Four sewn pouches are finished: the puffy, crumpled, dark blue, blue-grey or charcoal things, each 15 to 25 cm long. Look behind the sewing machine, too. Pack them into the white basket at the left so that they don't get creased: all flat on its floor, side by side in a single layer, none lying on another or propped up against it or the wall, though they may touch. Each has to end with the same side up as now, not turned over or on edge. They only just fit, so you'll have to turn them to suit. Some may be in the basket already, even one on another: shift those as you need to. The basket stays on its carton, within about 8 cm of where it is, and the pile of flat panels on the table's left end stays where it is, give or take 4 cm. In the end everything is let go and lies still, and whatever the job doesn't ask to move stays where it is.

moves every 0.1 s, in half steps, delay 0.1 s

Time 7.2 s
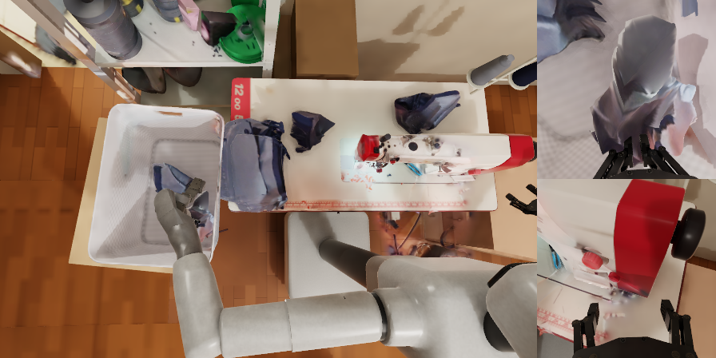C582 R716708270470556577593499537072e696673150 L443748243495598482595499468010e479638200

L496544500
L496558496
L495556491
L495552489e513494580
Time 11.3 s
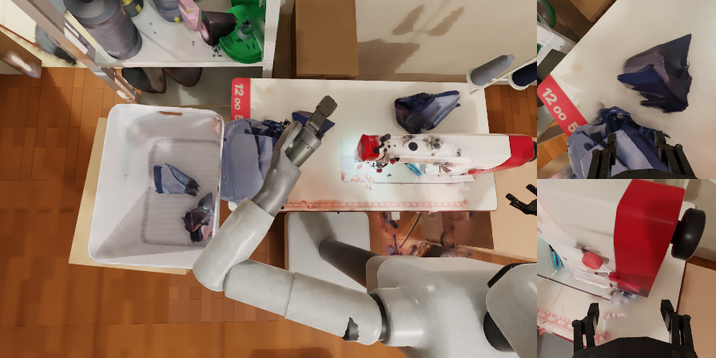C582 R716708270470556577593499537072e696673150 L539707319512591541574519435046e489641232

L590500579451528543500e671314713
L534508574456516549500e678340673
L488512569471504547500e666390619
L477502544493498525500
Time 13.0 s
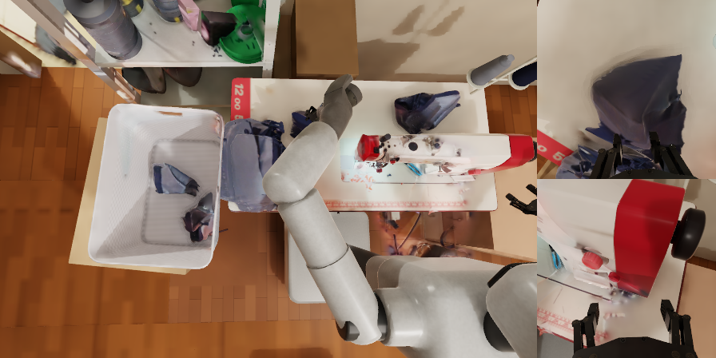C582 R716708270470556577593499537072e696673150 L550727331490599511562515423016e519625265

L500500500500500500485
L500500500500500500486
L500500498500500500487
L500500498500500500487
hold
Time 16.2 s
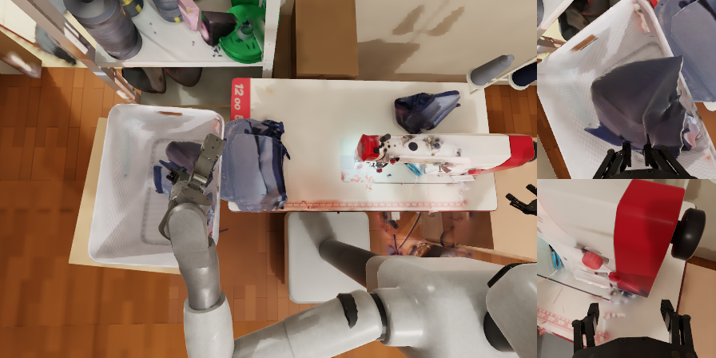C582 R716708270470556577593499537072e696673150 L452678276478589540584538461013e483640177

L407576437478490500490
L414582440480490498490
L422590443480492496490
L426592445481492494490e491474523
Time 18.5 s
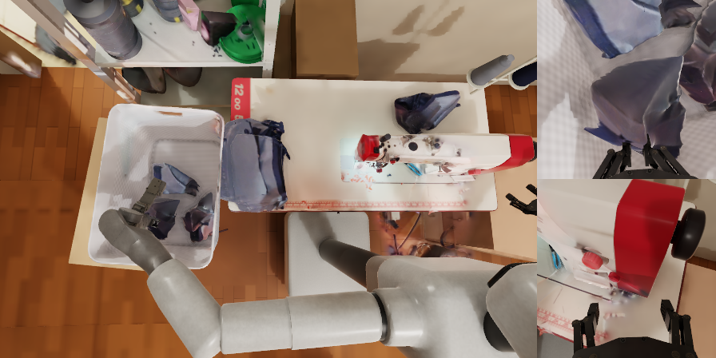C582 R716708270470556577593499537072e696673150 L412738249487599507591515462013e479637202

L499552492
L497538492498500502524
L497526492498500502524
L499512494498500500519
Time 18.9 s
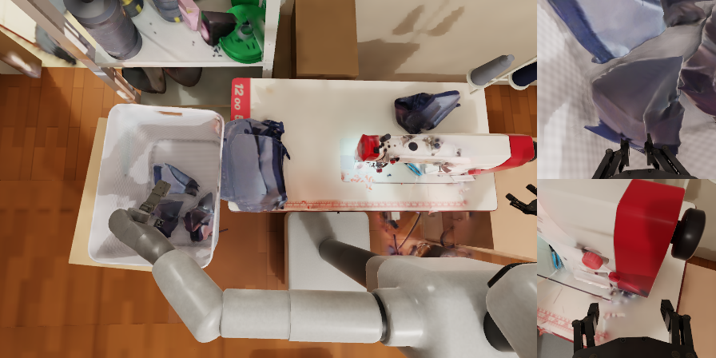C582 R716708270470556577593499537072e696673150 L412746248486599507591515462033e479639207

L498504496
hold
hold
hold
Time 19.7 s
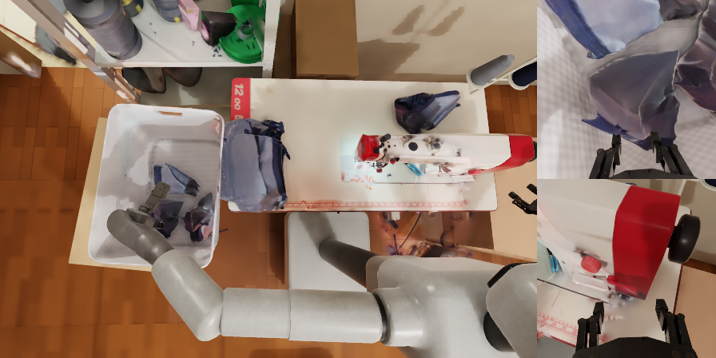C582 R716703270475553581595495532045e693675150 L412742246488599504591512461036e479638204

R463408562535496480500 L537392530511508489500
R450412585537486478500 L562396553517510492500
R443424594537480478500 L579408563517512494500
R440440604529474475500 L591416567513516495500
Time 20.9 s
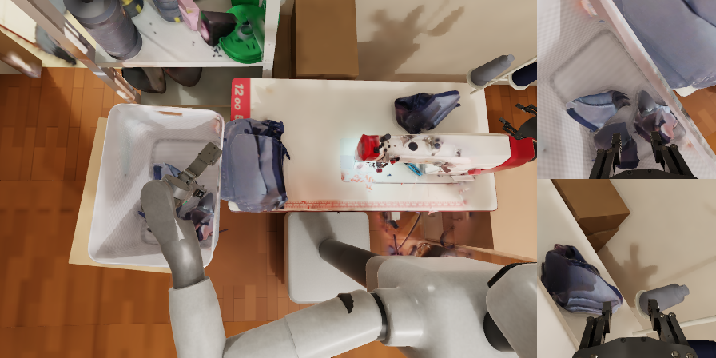C582 R686683330454548575542437566043e727666201 L463695278503597525579513440036e481631184

R465526575490472461500 L515494510
R462526566490472463500
R455528559488472466500
R458536552486474466500
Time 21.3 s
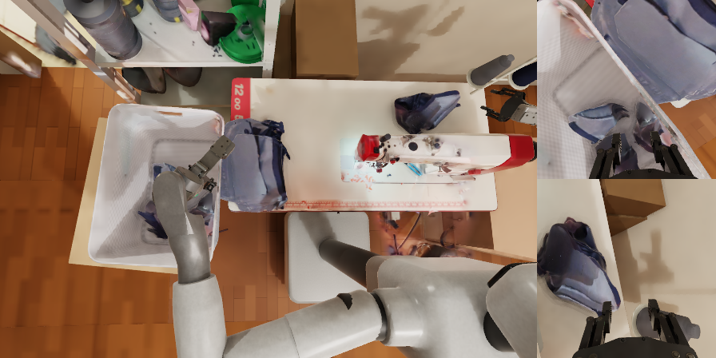C582 R680692342458568559508438578043e725662226 L465695279503597525578514439036e481629186

R459540546484474466500
R459546542482474466500 Le502482502
R461548540482472466500e441466596 Le502480502
R466556536480472467500e438458590 L496502498
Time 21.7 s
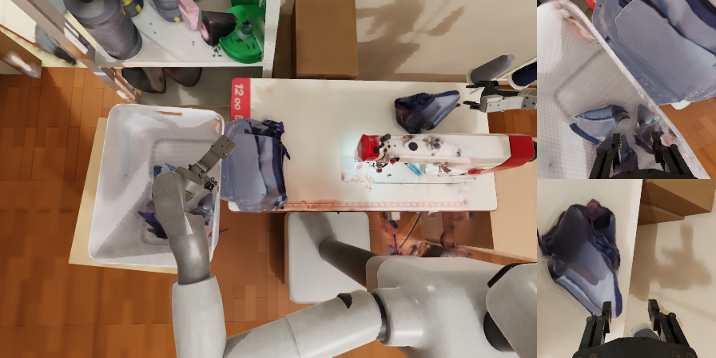C582 R672704349467585541477451584043e713661246 L465694279503597525578514439036e481628186

R476560534480474464500
R484560520484482468500
R491556509489490473500
R500534502494496485500
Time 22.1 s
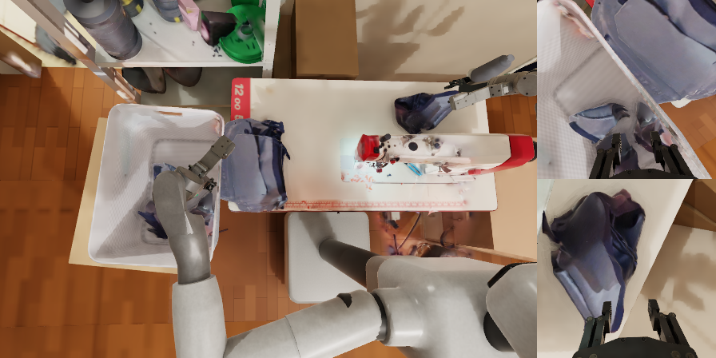C582 R669717354485595527456469584043e702656259 L465695279503597525578514438036e481627186

R496510500e497488506 Le502488502
Re506488501 Le502488502
R506498503
hold
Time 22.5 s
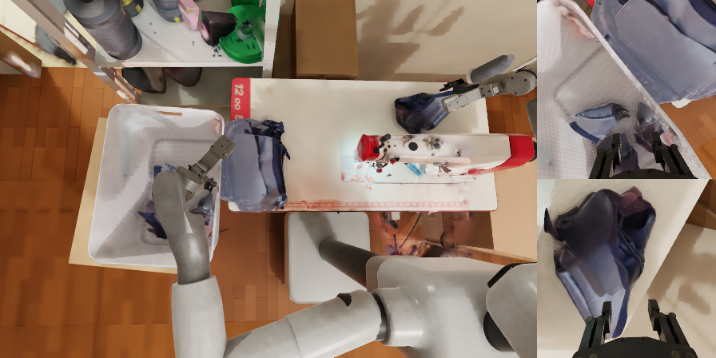C582 R669718354485596525455471584043e700655261 L465694279502597525578514439036e482626186

hold
hold
hold
hold
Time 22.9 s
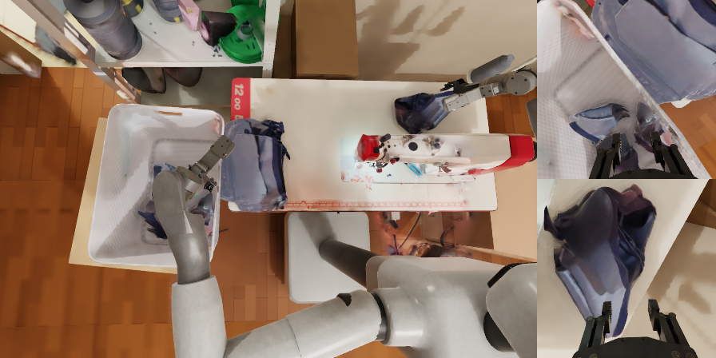C582 R669718354486596525455471584043e700655261 L465694279503597525578514439036e482625186

hold
hold
R500530498
R500560498
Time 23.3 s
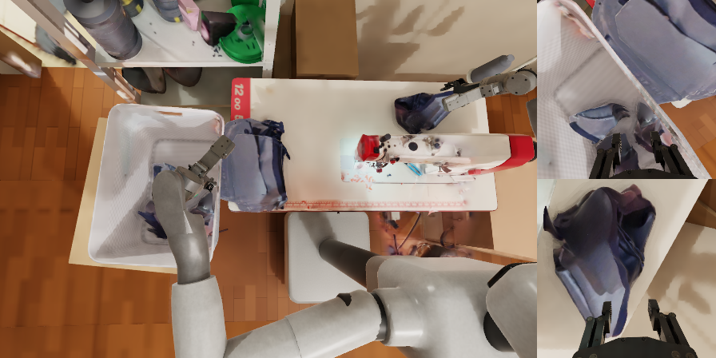C582 R669719355485595527455470584043e699656261 L465694279503597525578514439036e482625186

R501570492
R499560492
R500542496
R501534494
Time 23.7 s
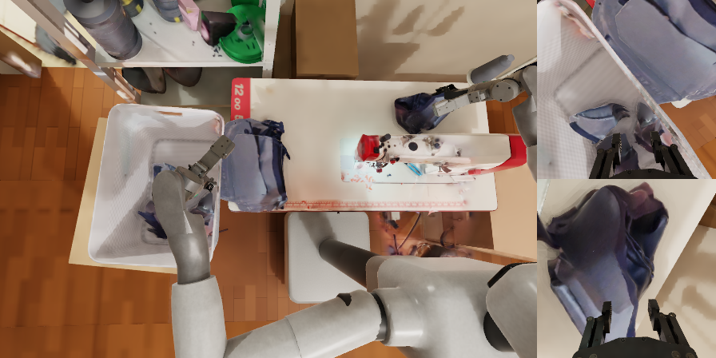C582 R669730354485595526455470584043e698658260 L465694279503597525578514439036e482625186

R500518496500500500460e504494500
R500510496500500500460e506492501
R508502499500500498471
R502500498500500498490
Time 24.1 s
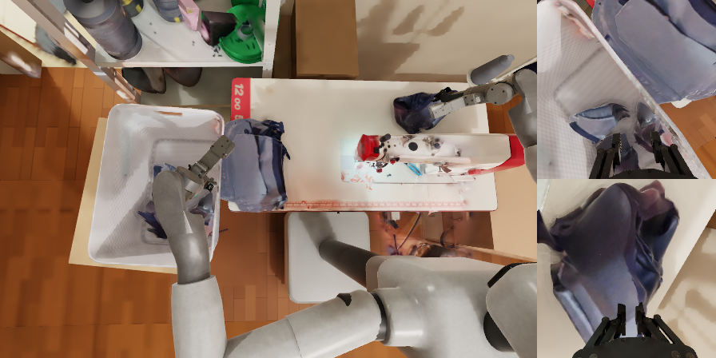C582 R669733354485595526456470584009e698658260 L465694279503597525578514439036e482625186

R502500500500500498491
R502500498500498500492
R502500500500500500492
hold
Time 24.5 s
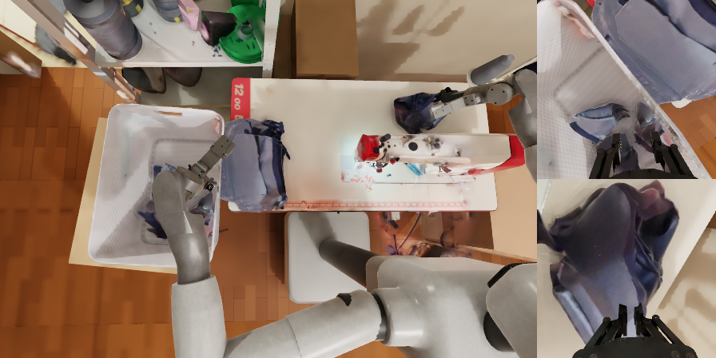C582 R669733354486595526455470584008e698658260 L465694279503597525578514439036e482625186

hold
hold
hold
R498474502502504500493
R498448502504510500493
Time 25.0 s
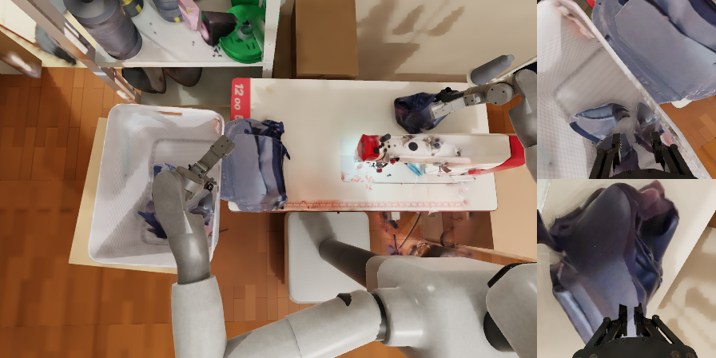C582 R669731353487596526456471585008e698658260 L465694279503597525578514439036e482625186

R460430499504514500493
R421430491502516500493
R385450489502510500493
R375470488500506500493e458482529
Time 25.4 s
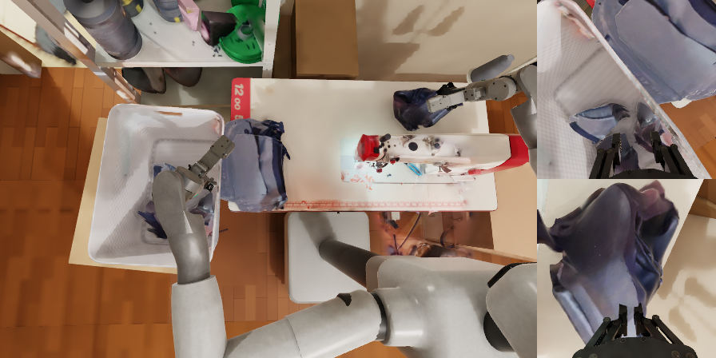C582 R656719352490595529467469589008e697655262 L465694279503597525578514439036e482625186

R371484485500504500493e448480532
R378486490
R375490488500502500493
R377492488500506500493
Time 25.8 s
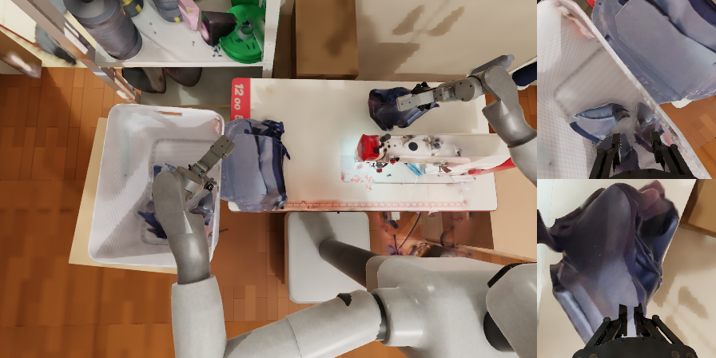C582 R630716349491595529470469590008e684653267 L465694279503597525578514439036e482625186

R379500488502514500493
R377508486500520500493e405484519
R415534488500520500493e424492512
R460550497502518498493
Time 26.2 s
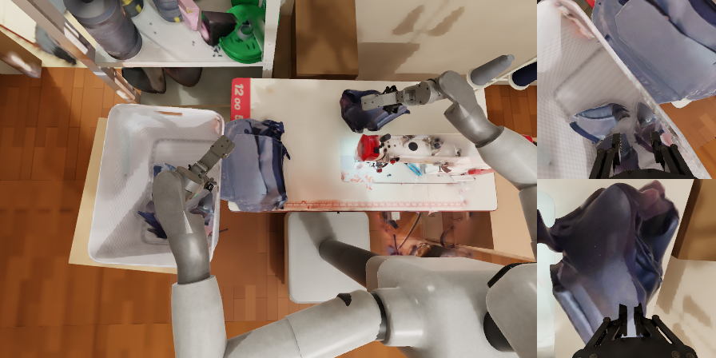C582 R606718347494595531482468593008e669653271 L465694279503597525578514439036e482625186

R490566497498512498493
R495566493
R502550496
R502534496
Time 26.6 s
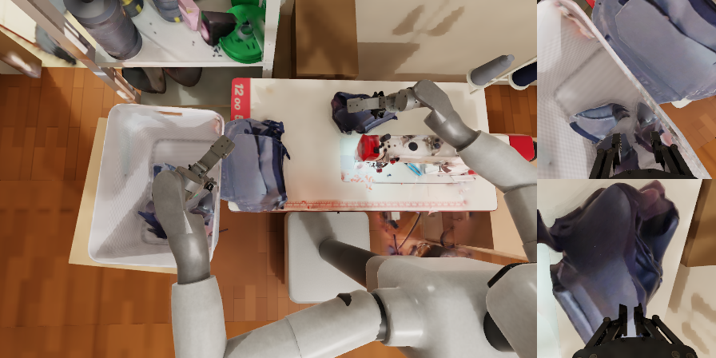C582 R605730347496595531487469594008e662656270 L465694279503597525578514439036e482625186

R500518498500498500529e500494502
R500512498500498500529e502490504
R507502505502500498521
R504502500500500498505
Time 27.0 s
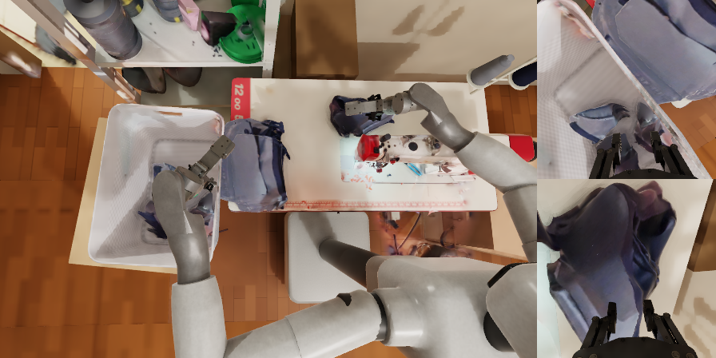C582 R605732347496595531487468594035e662656270 L465694279503597525578514439036e482625186

hold
hold
hold
hold
R502476500 L523502513500506498514
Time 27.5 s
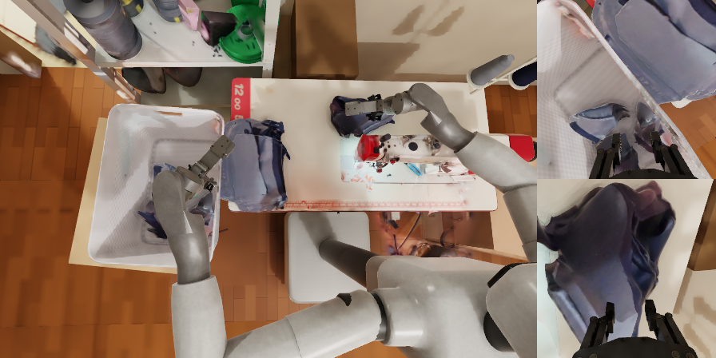C582 R605732347496595531486469594036e663655270 L465694279503597525578514439036e481626187

R502450500 L545504525498510498514
R513416506501498506500 L585506546501518494509
R528398505501496508500 L612508559505522491500
R563408511501492512500 L622508562503522492500
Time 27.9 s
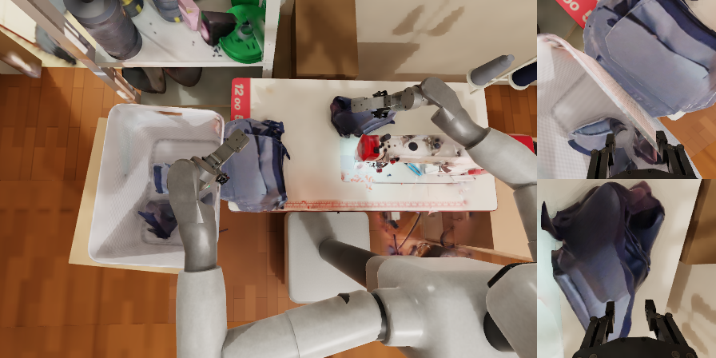C582 R608719346494595530486470594036e671651271 L480696288509596526571512431050e480629193

R583426509500488516500 L620508562503522494500
R608446508502494516500e618470475 L622508562501520494500
R604454502504496517500e615474465 L618510562498516496500
R615464501507498513500 L624510564496516496500
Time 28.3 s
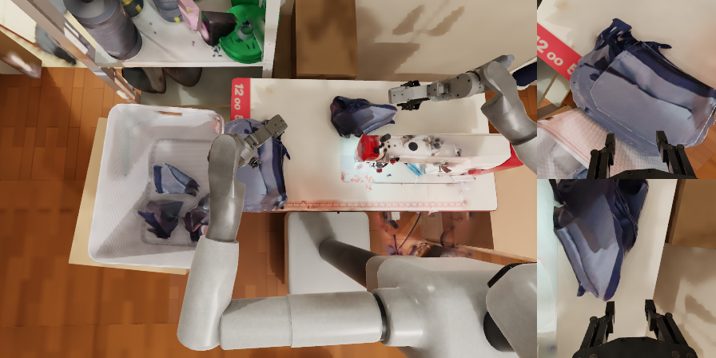C582 R627707347481594530484467593036e691645267 L503698300515596524563509423050e480637208

R611468497508498515500 L624508562496516496500
R592482490504494515500 L622508562496514496500
R574492488503492512500 L620510562494514495500e540530607
R537496494501496506500 L620510560494514497500
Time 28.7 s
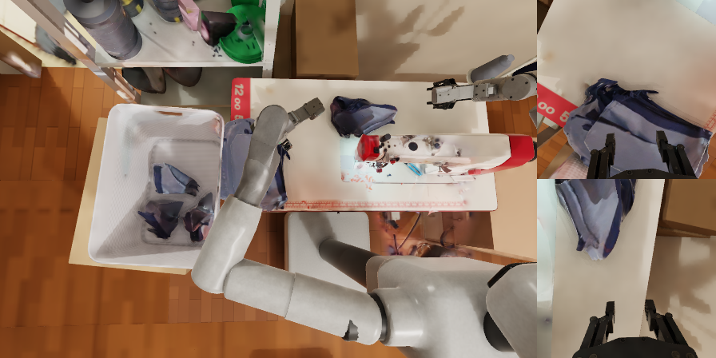C582 R647702346470590532483462591036e707644259 L528700313520596519555505416050e486645229

R512498499 L618510562494512499500
Re504482500 L618512560494512497500
Re504480500 L616514559494510499500
R506498503 L616516557492510499500
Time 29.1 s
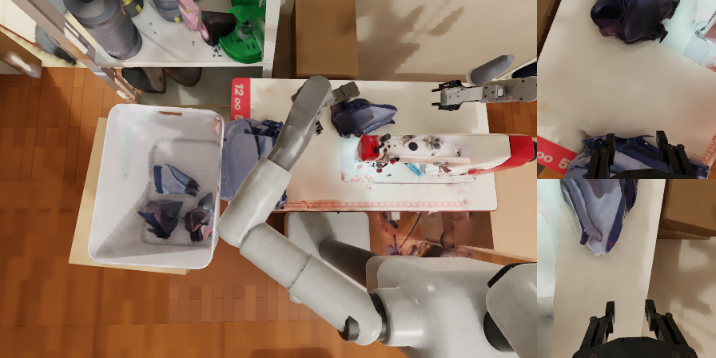C582 R648702346469590532483462591036e710643257 L552703325522597513548500412050e500647249

L616518555494510499500e593482585
L617522554494508501500e602478578
L611524555493508505500
L613532551493508505500
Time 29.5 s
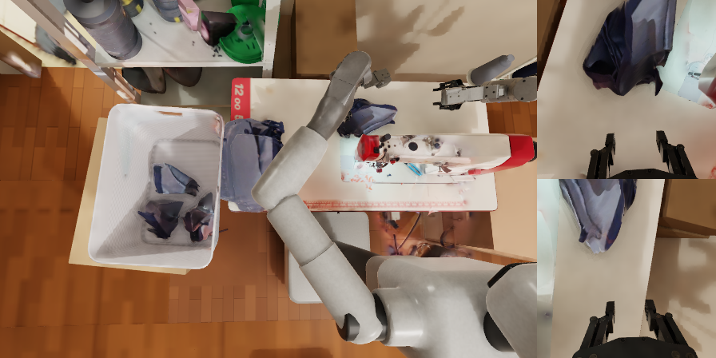C582 R648702346469590532483462591036e710642257 L576708337523597506542496409050e521645265

Re504482500 L613540547493506505500
Re504480500 L585546532495506507500
R504498500 L556550518497508508500e603494516
L523532509500504504500e554492506
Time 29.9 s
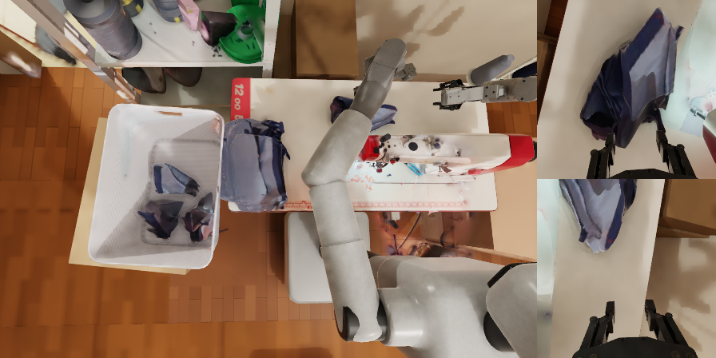C582 R648702346470590532483462591036e710640257 L595718343521598501537493407050e543645273

L499508508
L496498504
hold
hold
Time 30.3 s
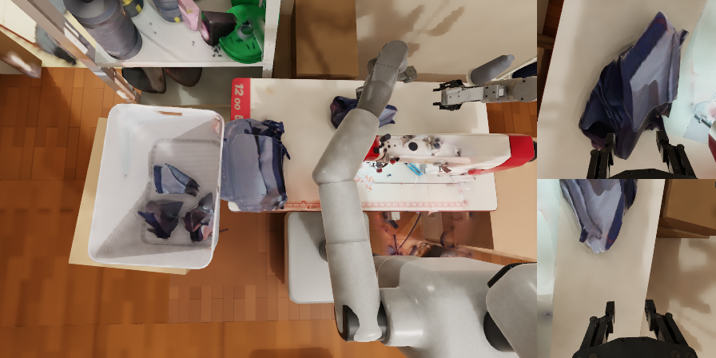C582 R648702346469590532483462591036e710640257 L595719344519598502537495407050e548645273

hold
hold
hold
L500526500
L500554500
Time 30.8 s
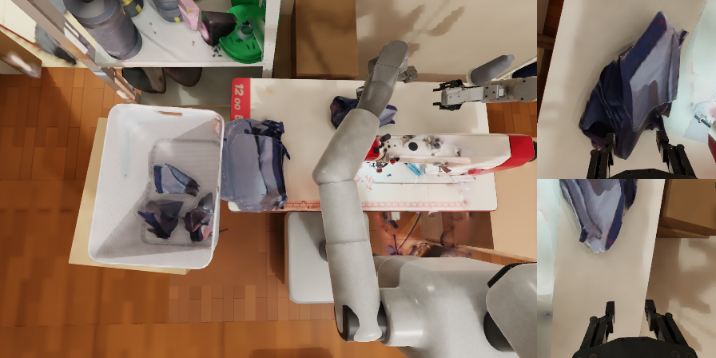C582 R648702346469590532483462591036e710640257 L595720345518598503537496407050e548646273

L501564494
L501556494
L500540498
L502530498
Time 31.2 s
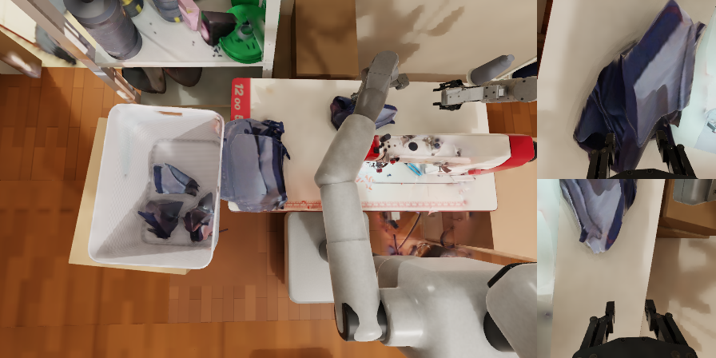C582 R648702346469590532483462591036e710640257 L595731344518598502536495407050e550650273

L502514498498500500460
L502506496498502500460
L500502498500500500463
L498502500500500500482
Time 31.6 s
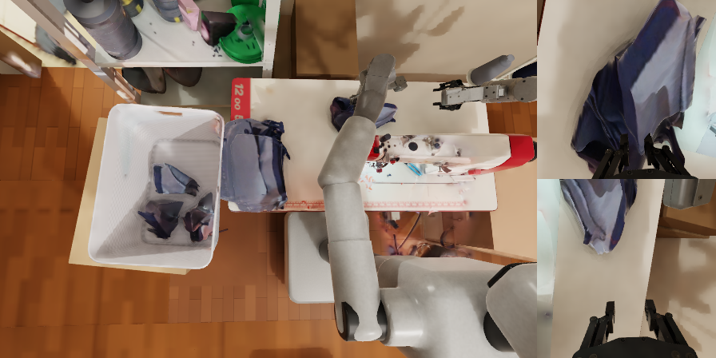C582 R648702346469590532483462591036e710640257 L595733344518598502536495407013e552651272

L500502500500500500488
L500502498500500500490
L500502498500500500490
L500500500500500500490
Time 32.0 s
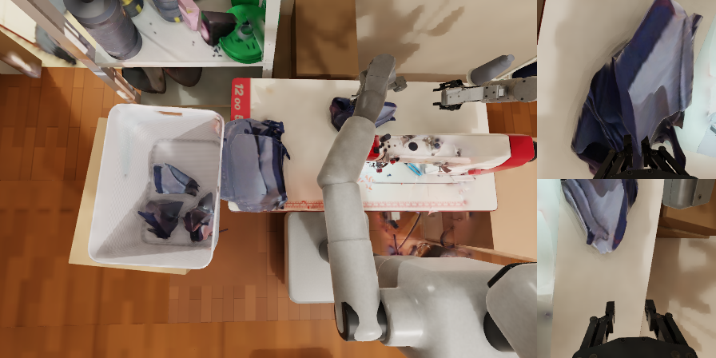C582 R648702346469590532483462591036e710640257 L595733344519598502536495407010e552651272

hold
hold
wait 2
L500472500499500490491
L498444500496498481491
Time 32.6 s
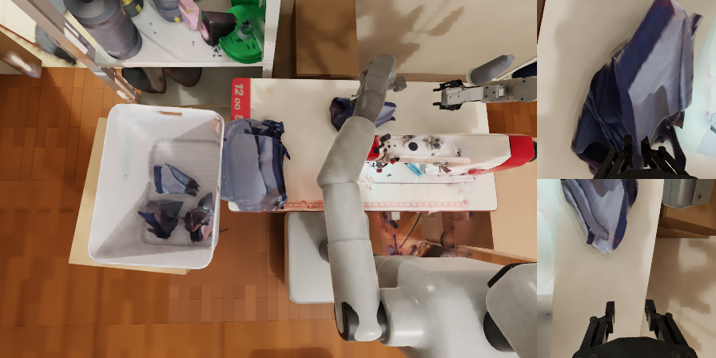C582 R648702346469590532483462591036e710640257 L596731343521598501536493407010e546651272

L468416500505486474491
L444402498514476469491
L414412492519468474491
L411428488520466480491
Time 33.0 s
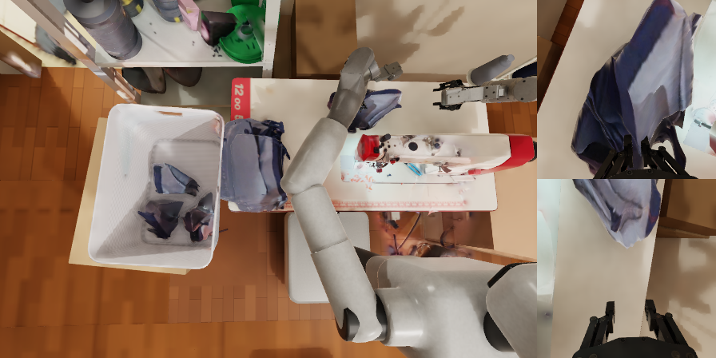C582 R648702346469590532483462591036e710640257 L584713344537592514550493414010e524652265

L405440485522464480491e381538414
L403444487522462480491
L394452480518460484491
L392452476514460485491
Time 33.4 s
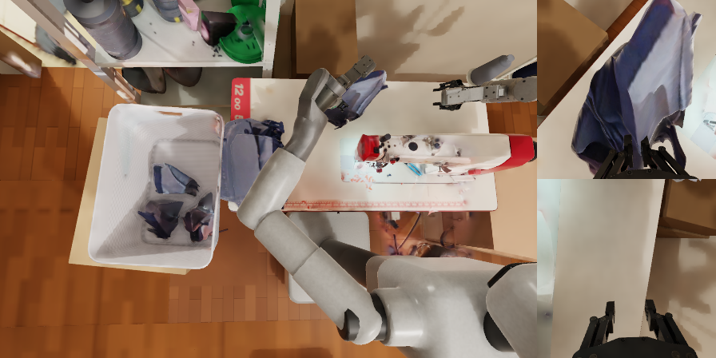C582 R648702346469590532483462591036e710640257 L564701342541582539572497430010e502658248

L386454473507460489491
L384456473503458492491
L379460470500456496491
L379462466496458498491
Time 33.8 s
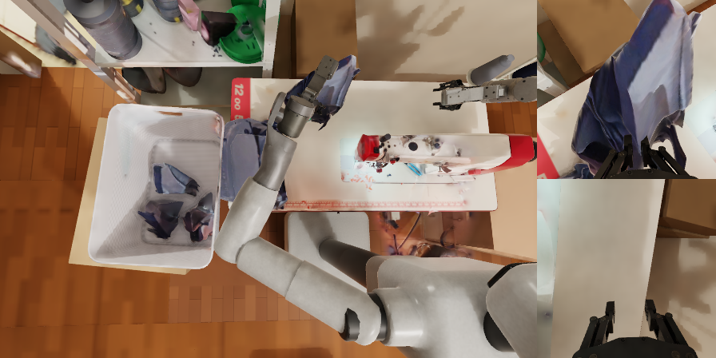C582 R648702346469590532483462591036e710640257 L540692336533578553589492456010e490657232

L379464464494458501491e463454437
L379464462494456503491
L379464462493454505491
L380466460493454505491
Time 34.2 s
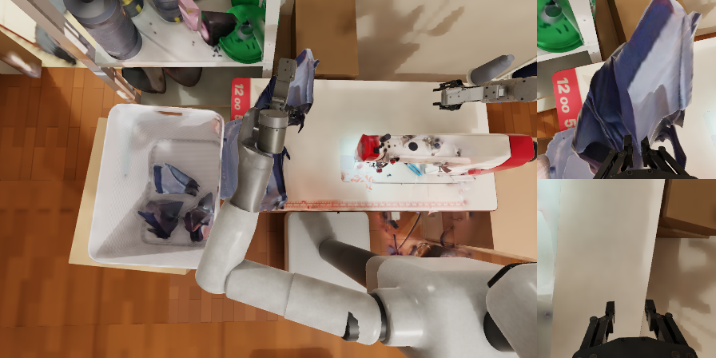C582 R648702346469590532483462591036e710640257 L515684328514581557599491488010e483648219

L384466461495454506491
L384468459497452508491
L386470457497452510491
L388474457497454510491
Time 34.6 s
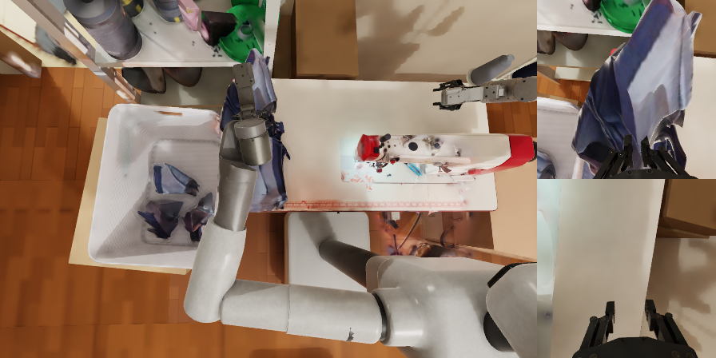C582 R648702346469590532483462591036e710640257 L491678320490583555597496524010e480640210

L392480460501454506491
L390484457501452506491
L390496455501452506491
L394504460504452502491
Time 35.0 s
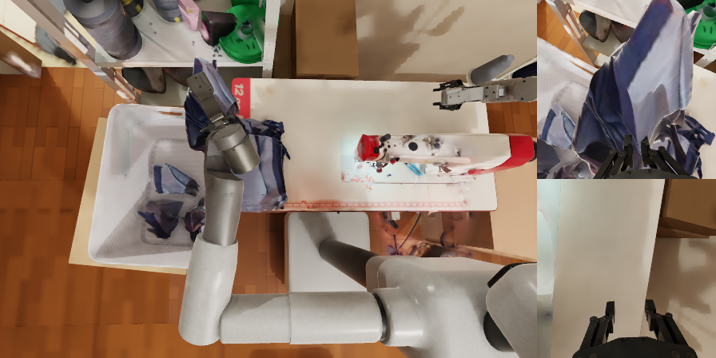C582 R648702346469590532483462591036e710640257 L469674312468581549583499555010e479635204

L396522460502452500491
L402536461502452498491
L415566466499452494491
L427590472495454487491
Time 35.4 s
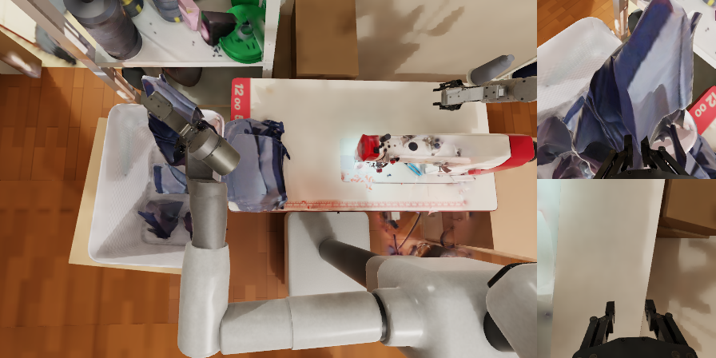C582 R648702346469590532483462591036e710640257 L448680305454580537558496581010e479634203

L457616485490464481491
L479628494487470476491
L494634501485472472491
L498632502483472472491
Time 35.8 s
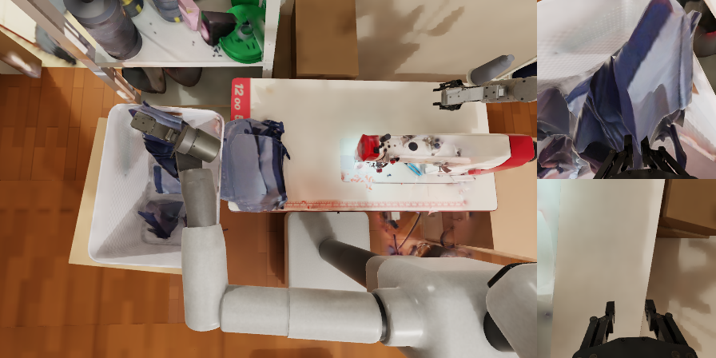C582 R648702346469590532483462591036e710640257 L442705303460590520537496593010e481644213

L503630506485470470491e537584585
L505626511487468470492e550582594
L515598512493474471492
L520564516501480474492
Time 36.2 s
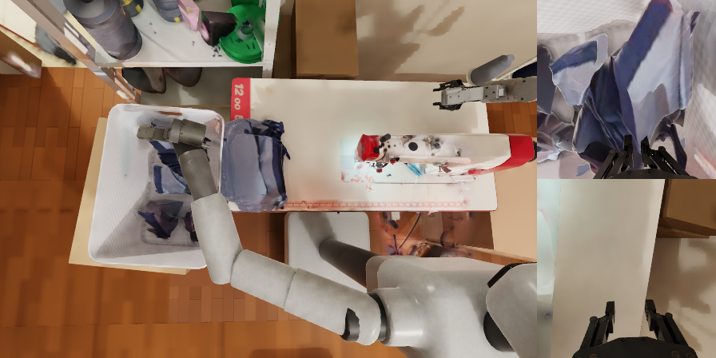C582 R648702346469590532483462591036e710640257 L443730305477597505517499599010e488657228

L509526511504488486492
L504506504501496494492
hold
hold
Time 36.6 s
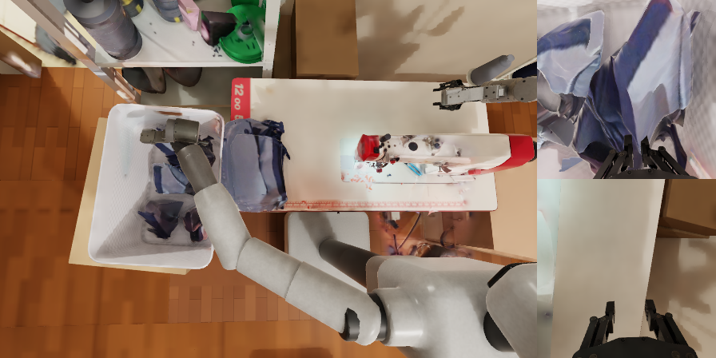C582 R648702346469590532483462591036e710640257 L444733306484599505512497599009e491659234

hold
hold
L502524500500500502492
L504550500500502504492
L504566496
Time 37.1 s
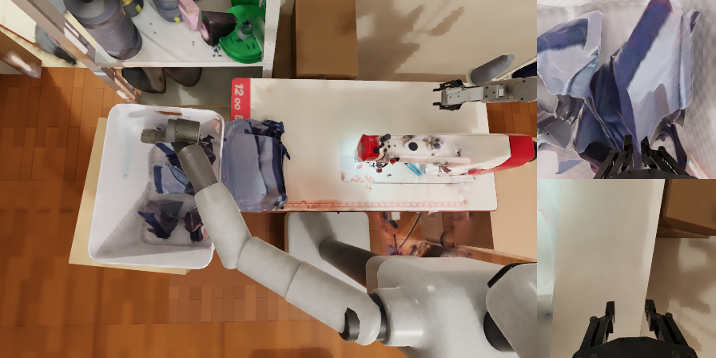C582 R648702346469590532483462591036e710640257 L445737307482598506513497599009e492660235

L503568494
L503560494
L500554496e526524521
L500540498500500500528e522518519
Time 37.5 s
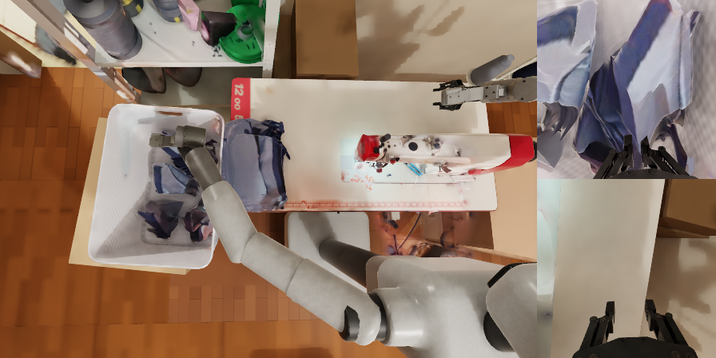C582 R648702346469590532483462591036e710640257 L444749306480598504514499599009e495664238

L510530501502498496528
L500514498500500498521
L500506498
hold
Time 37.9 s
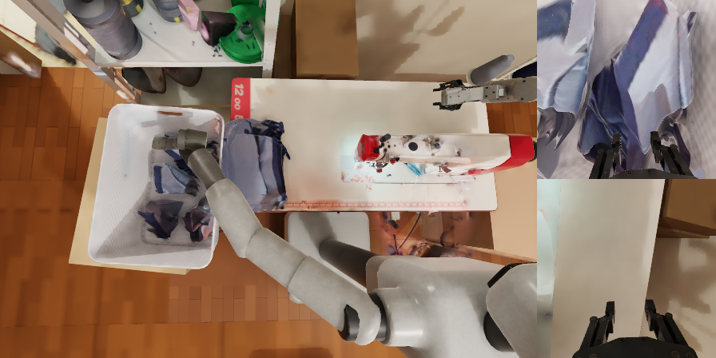C582 R648702346469590532483462591036e710640257 L445753306482598505513497599036e498665240

hold
hold
L497474506502492498500
L495448511502486498500
L488414517513482489500
